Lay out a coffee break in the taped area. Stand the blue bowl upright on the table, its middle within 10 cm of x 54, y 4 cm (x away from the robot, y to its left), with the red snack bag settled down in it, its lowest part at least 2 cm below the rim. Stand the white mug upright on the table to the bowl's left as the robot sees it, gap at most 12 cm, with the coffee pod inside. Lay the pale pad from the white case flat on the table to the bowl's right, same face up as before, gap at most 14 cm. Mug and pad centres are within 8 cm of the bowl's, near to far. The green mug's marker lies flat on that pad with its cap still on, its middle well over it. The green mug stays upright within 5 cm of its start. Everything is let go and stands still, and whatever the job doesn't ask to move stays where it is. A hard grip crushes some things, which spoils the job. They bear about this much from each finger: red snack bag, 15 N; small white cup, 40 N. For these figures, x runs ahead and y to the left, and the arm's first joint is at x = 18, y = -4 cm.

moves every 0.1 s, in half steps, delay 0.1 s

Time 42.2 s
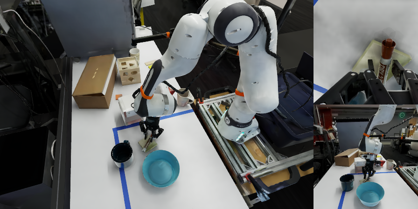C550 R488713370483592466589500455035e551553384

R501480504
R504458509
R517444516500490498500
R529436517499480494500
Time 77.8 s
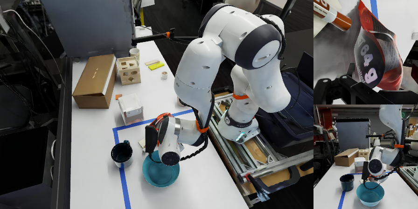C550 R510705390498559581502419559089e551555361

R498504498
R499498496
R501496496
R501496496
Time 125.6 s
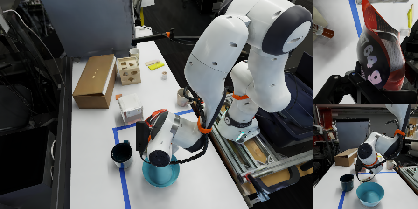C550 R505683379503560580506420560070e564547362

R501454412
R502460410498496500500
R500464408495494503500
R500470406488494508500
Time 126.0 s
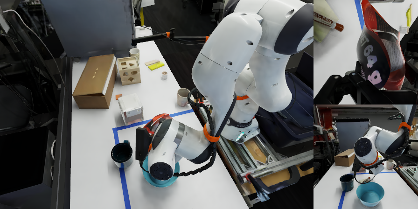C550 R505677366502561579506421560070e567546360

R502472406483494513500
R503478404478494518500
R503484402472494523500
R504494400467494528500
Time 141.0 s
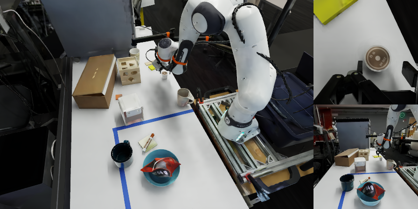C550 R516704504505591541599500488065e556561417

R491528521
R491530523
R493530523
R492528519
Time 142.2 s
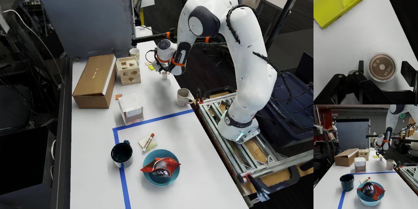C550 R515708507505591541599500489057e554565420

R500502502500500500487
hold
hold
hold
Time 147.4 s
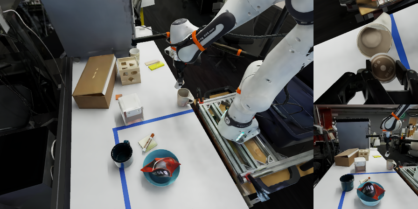C550 R537671440512599497486499401042e605536383

R533518491503522505500
R520512500505516505500
R508512508505514505500
R503512513505512505500
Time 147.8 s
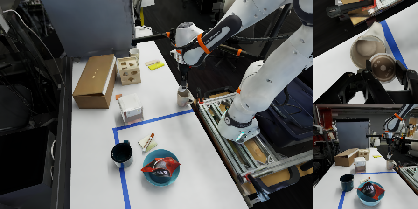C550 R541674437511599496479498402042e608536382

R501514515505512505500
R501516515505510505500
R499520514505510503500
R499520514503510503500
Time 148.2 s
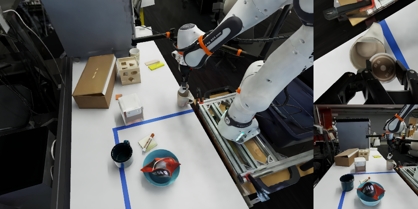C550 R542676437510599496475498403042e609536382

R498516516503508503500
R498514518504508501500
R496510520504506501500
R496508520504506501500
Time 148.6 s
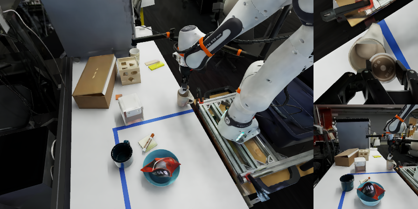C550 R542677436509600496473499404042e608536382

R496506520
R496506520
R497506516
R497504514
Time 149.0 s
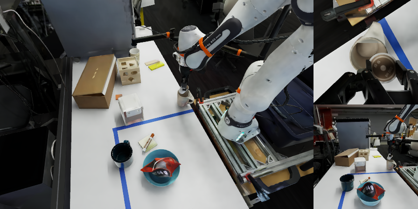C550 R542678437508600497471499404042e608536382

R498502510
R498498510
R498496508
R499496506
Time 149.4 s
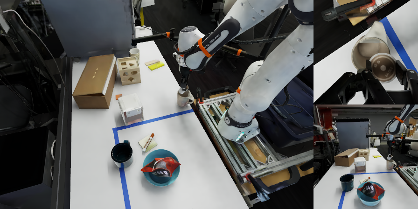C550 R542678438508600497470500405042e607536383

hold
hold
hold
hold
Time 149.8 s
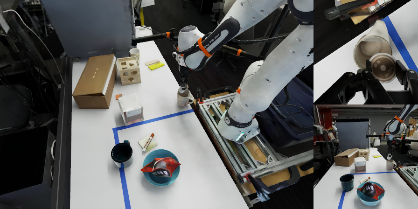C550 R542678439508600498470500405042e606536383

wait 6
R507512508
R515522518
R513546517
R506564518
R499556512
R496560507
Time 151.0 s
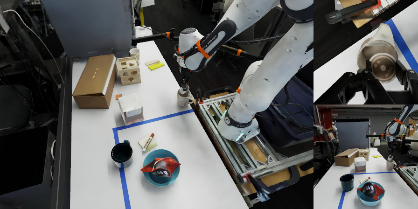C550 R544683441510600497469500405042e602536386

R493556503499496504500
R491552502499496504500
R491548502499496506500
R491540502499496506500
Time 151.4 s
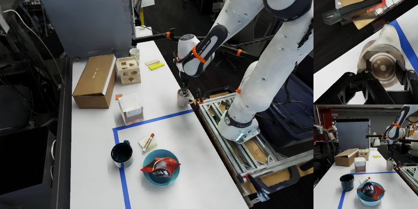C550 R545690441511599497470501405042e594537390

R491534504501498506500
R491524504
R491522504
R491520504
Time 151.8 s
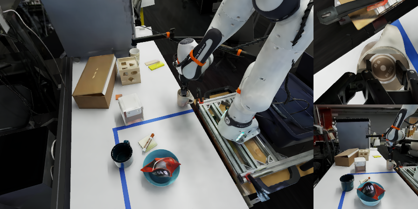C550 R545695441511599497470501405042e589538393

R491522504
R491522504
R491516504
R491512504
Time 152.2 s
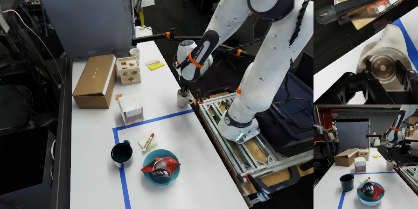C550 R545697441511599497470500405042e586539394

R491506504
R491504504
R491502504501498506504
R491502504501498506500
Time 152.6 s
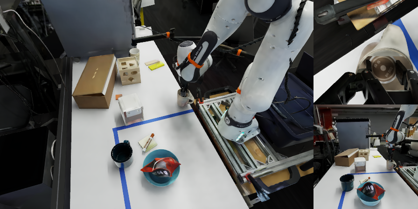C550 R545698441511599497470500405042e585539394

R493502503
R496504501
hold
hold
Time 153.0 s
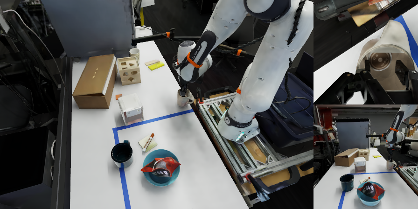C550 R544698442508600497471500404045e584539395

hold
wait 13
R500476498
R498456500
R497420497497494497500
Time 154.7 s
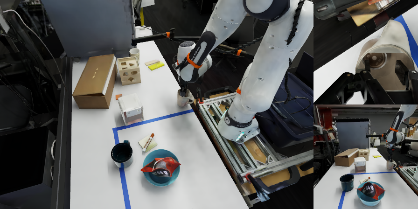C550 R543698442508600497471500404045e585539394

R497390495493488492500
R498378498489478487488
R500380500485468484488
R496388518486462480491
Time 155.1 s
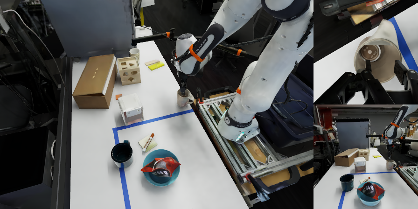C550 R542687440511599494478496403038e594537390

R491398533489458477500
R490432553500468482500
R492464562507480485500
R499488559511488488500
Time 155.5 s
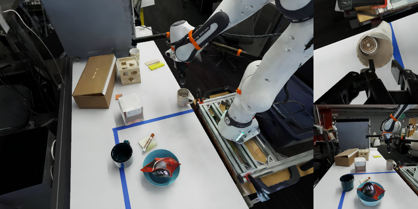C550 R539674443517598492494493400033e600536387

R505502552509494488500
R508510545508494490500
R510514539508496492500
R510518537508496493500
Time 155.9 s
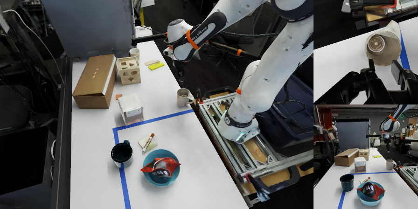C550 R538674446519598495497495400033e597536388

R511518535508496493500
R511518533508498493500
R511518531508498493500
R511514531507498495500
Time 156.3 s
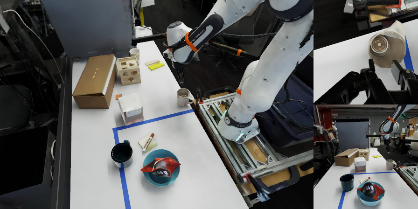C550 R538677448520598497499497400033e595537389

R512508529507498495500
R512504527507500495500
R513500525505500495500
R511500525505500497500
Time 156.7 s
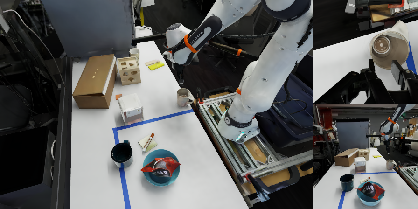C550 R538679448521598497500497400033e593537390

R511500525505500497500
R509500523
R507498516
R502498511
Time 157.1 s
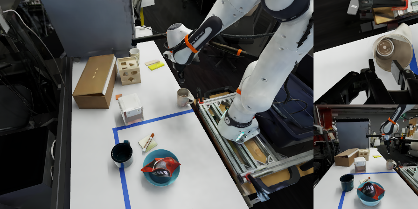C550 R539679450521598499500499400033e593537390

R499498506
hold
hold
hold
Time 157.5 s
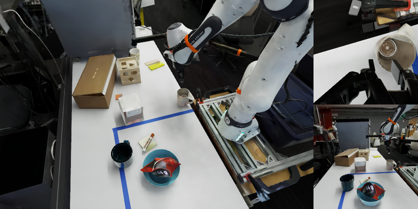C550 R540679452522598500500500400033e592537391

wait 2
R503520497
R507540497
R511562498
R513574497
R513570495
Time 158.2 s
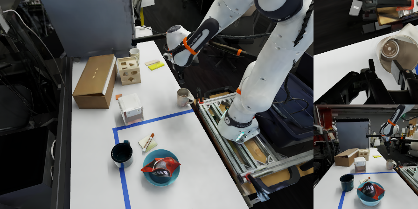C550 R540683452522597500500500400033e589538392

R514562493
R510550492
R508540490
R507532489
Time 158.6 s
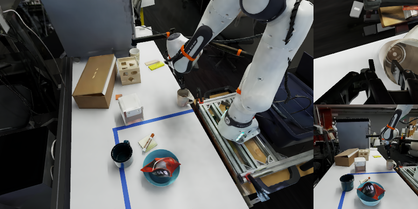C550 R542691453524597501500501400033e582540396

R507524489
R507520489
R507520489
R507522489
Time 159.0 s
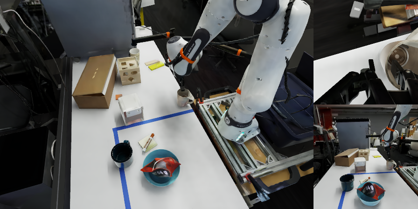C550 R542695453524597501500501400033e579541397

R507524489
R507520489
R505514489
R505508489
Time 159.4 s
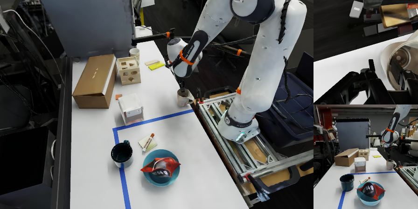C550 R543697453524597501499501400033e577542398

R502504490
R502502490
R502502490497500503467
R504500493500500502467
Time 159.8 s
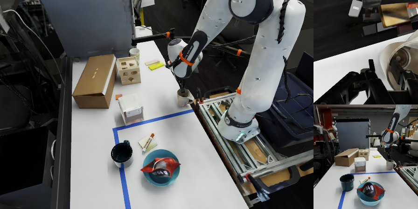C550 R543698452523597500499500400032e576542398

R501498494500500502470
R501496496500500502480
R498496498500500502489
R500496498500500500493
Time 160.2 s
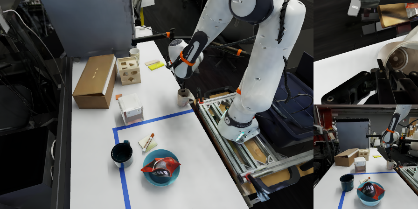C550 R543699452522597500499500400007e576542398

R500496498500500500493
R500496498500500500493
R500496498
R500496500
hold
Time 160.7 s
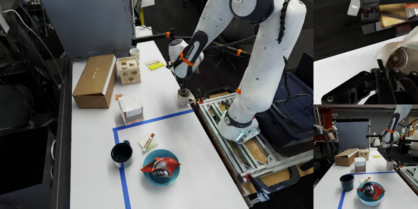C550 R543699451522597500499500400007e577542398

hold
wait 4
R500476500
R500454500
R500416482
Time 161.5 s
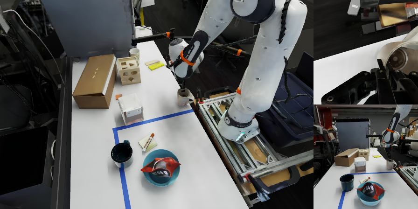C550 R543698451522598500499500400007e579541397

R500386463
R496366436
R493360410
R490366389
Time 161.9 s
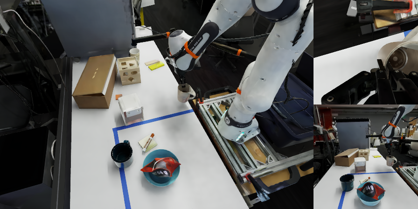C550 R542684448522597499500499400007e591538391

R491374377
R491384373
R494392372
R492408381502498500493
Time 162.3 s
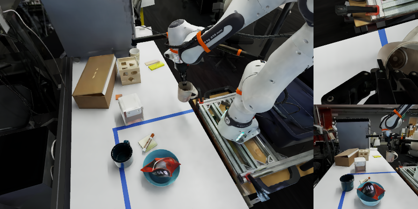C550 R540666432522597499501499400007e612537381

R492422390500496500493
R492436400500494500493
R491444404500492498493
R489450403500490498493
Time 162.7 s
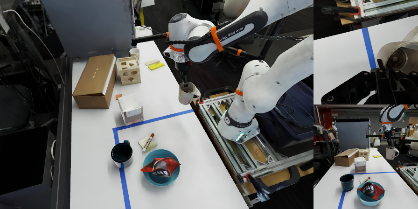C550 R538654417521598501505500400006e626540376

R487452403500488498493
R488454405500488498493
R486454405498488498493
R485454402498488498493
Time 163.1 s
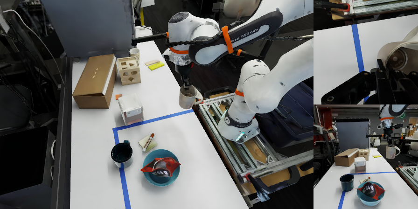C550 R536648404521598503513500401006e633543375

R484454404499488496493
R481456402501486496493
R479456399501484496493
R477458401501484496493
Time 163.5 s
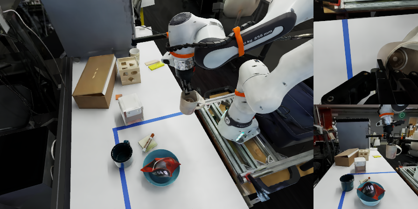C550 R535643392520598504521500402006e637544376

R477462399501484496493
R476464396499484494493
R478468397499484494493
R476474394499484494493
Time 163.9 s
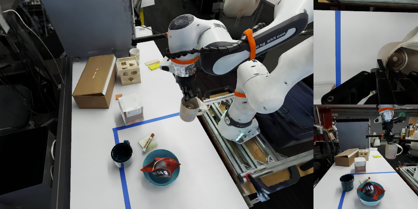C550 R532639377518598507532501405006e637544378

R473480392500482492493
R473484393500484492493
R471490389500482490493
R470494387500482490493
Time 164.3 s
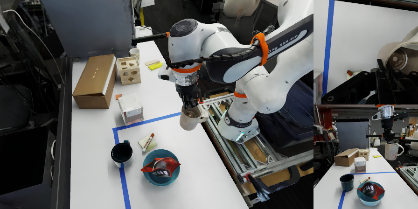C550 R530637365516598509541501409006e635543379

R468498388500482492493
R466504386500482492493
R463510383499482494493
R462516385499482494493
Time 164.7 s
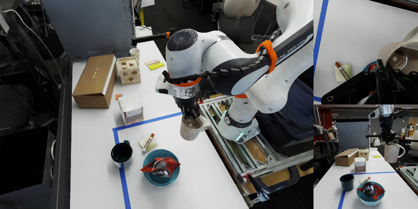C550 R528636352517598511551501414006e628541379

R461524383499482494493
R459530380499482496493
R461532383499482496493
R463538383499482496493
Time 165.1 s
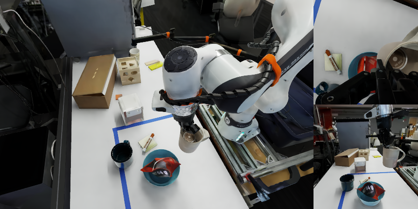C550 R525639340516598514560502420006e620538377

R464542385499482494493
R464548387499482496493
R461554389499482496493
R462560393501482496493
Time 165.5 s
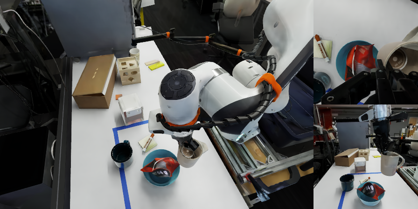C550 R522644327515598515568501427006e610537374

R461564397501482496493
R463570401501482496493
R464574404501484496493
R466578406502484498493
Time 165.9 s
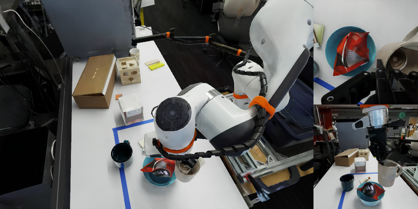C550 R519652316514598516575500434006e598537370

R467582409502484498493
R471588411500484498493
R472592414500486498493
R475596419501486496493
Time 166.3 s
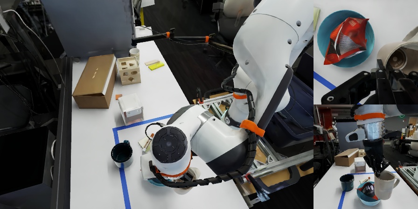C550 R515662307512598518581501441006e586539366

R476598423501486496493
R479602428498488498493
R480606432498488498493
R484604441498492498493
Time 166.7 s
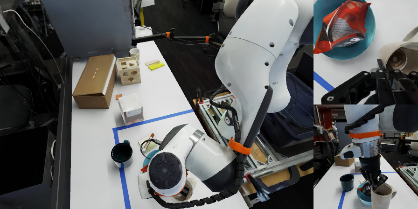C550 R513674300511598519585501448006e574543361

R489596450500494498493
R489584457
R489560465
R490552469
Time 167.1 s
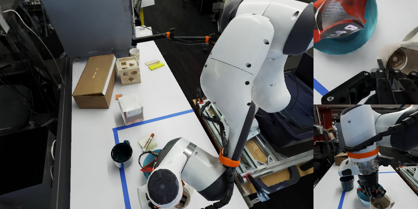C550 R512685297511597520587500451006e565547357

R492546472
R494544474
R495542474
R497542475
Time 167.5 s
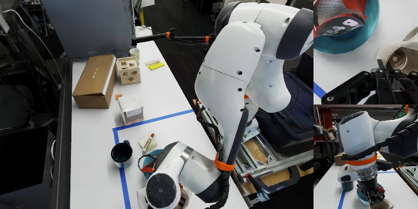C550 R511690296511597520587500451006e562550356

R497540475
R497540475
R495540474
R495538476
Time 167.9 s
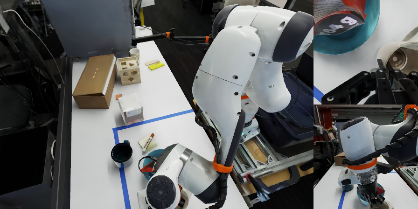C550 R511693296511597520587500451006e561551355

R497532477
R497526477
R497522477
R497520477
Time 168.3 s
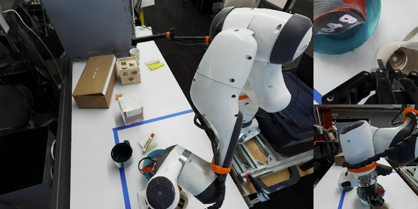C550 R511694296512597520587499451006e559552355

R497520477500500502523
R498520479500500500523
R499516485500500500523
R499512494500500500513
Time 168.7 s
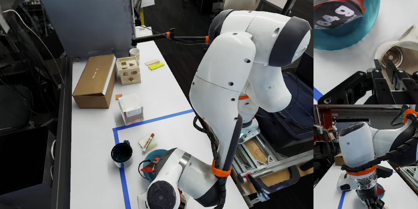C550 R511696294511598519587500451021e558553353

R500508500
hold
hold
R502496502
